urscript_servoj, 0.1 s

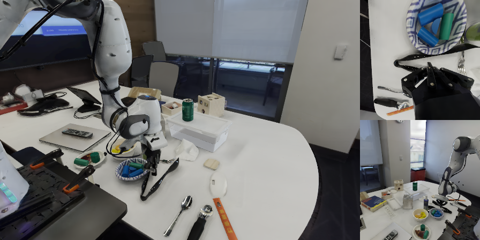R joints -27 45 1 -132 -11 176 57, 433 -194 41, -1 0 -100, 96 28 0, 0. Camera -72 -651 614, 76 48 -43, 53 -85 -2
servoj([-0.4704, 0.7772, 0.0104, -2.2999, -0.1877, 3.0745, 0.9981])
rq_move(255)

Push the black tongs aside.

servoj([-0.4775, 0.8570, 0.0055, -2.2267, -0.1840, 3.0821, 0.9974])
